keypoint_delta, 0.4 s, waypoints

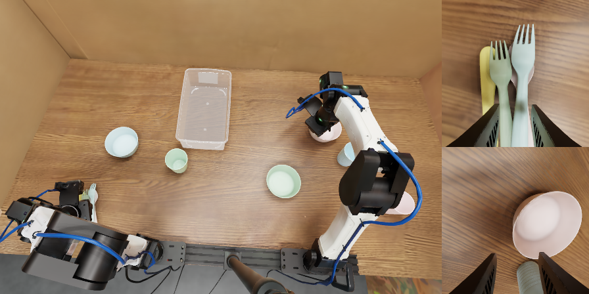R 352 754 387, 17 97 15, 79 -23 57, 43. L -434 814 115, -7 94 34, 99 2 16, 30. Camera 862, 1 92 38, 100 -1 0

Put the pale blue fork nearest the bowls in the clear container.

R517524500502498493493504491 L507533497502499497511502499
